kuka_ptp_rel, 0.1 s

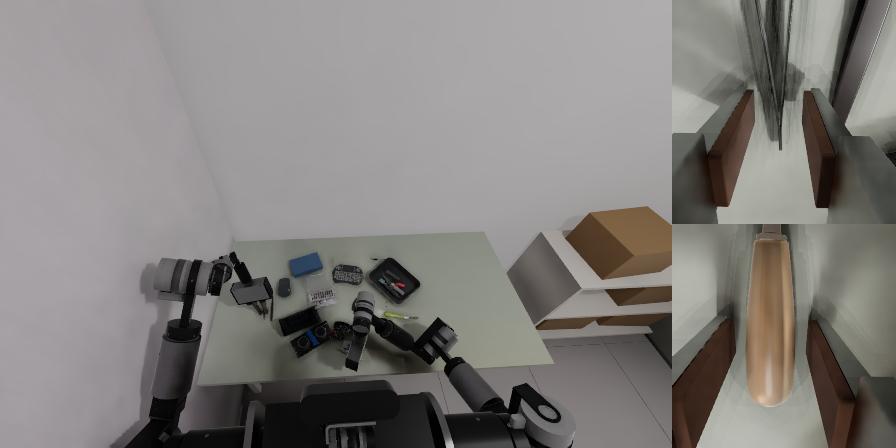R joints 150 -102 -136 -91 50 134 9, 301 -72 13, 0 -1 -100, 91 -41 0, 29. L joints -38 102 107 -90 -35 -65 -154, 500 304 18, -27 -21 -94, 5 -98 20, 21. Camera -40 27 1152, 67 -4 -74, -5 -100 0

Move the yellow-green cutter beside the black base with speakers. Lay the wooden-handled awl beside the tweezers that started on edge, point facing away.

R: PTP_REL {A1 0.38, A2 -0.26, A3 0.44, A4 -0.03, A5 0.17, A6 0.53, A7 0.10}
R: GRIP(28.0)
L: PTP_REL {A1 -0.62, A2 0.07, A3 -0.04, A4 -0.10, A5 0.20, A6 -0.42, A7 -0.04}
L: GRIP(21.3)
